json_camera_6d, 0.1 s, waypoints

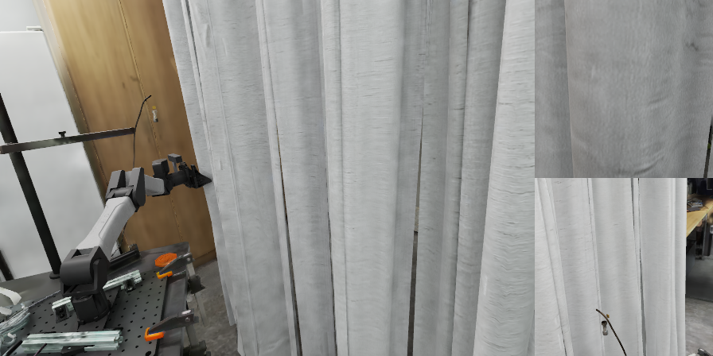R -275 8 1306, 78 -30 55, 61 17 -77, 65. Camera 470, -15 -94 -32
{"arm": {"position": [-0.275, 0.008, 1.306], "rotation": [-0.141, -0.939, -0.312, 0.610, 0.166, -0.775], "gripper": 0.065}}

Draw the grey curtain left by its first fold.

{"arm": {"position": [-0.255, 0.012, 1.287], "rotation": [-0.138, -0.944, -0.301, 0.632, 0.150, -0.760], "gripper": 0.026}}
